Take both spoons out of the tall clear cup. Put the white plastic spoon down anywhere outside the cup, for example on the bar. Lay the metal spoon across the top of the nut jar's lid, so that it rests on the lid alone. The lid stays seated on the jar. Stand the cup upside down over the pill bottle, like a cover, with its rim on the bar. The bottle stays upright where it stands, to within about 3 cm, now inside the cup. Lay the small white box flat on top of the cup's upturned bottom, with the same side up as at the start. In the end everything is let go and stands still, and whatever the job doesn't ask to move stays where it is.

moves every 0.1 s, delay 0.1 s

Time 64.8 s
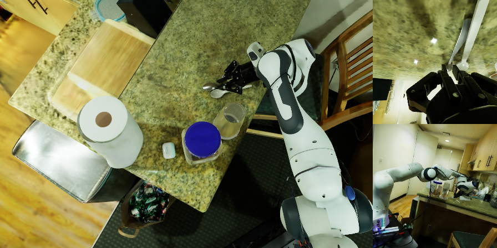C575 R533747356429570498502499400021e590686239

R502508500
R502508500
R501507500
R501505500
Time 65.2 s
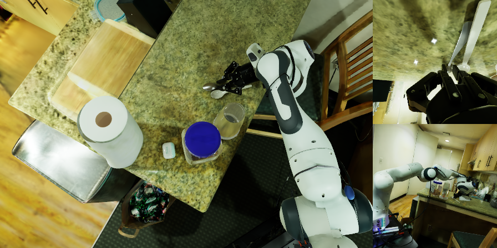C575 R533748356429570498502499400021e589686239

R501504500
R501504501
R500503500
R500503500
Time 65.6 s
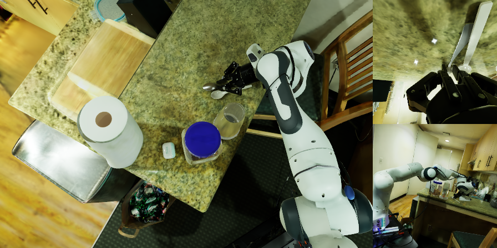C575 R533749356429570498502499400021e589685238

R500503500
R500503500
R500503500
R500503500
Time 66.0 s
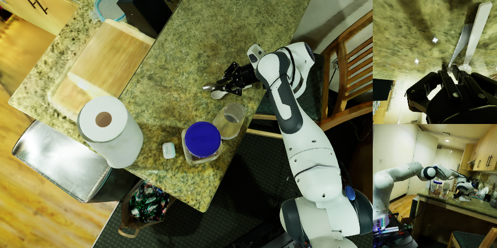C575 R533749356428569499501500400021e589684238

R500503500
R500503500
R500503500500499499478
R500503500500499499478
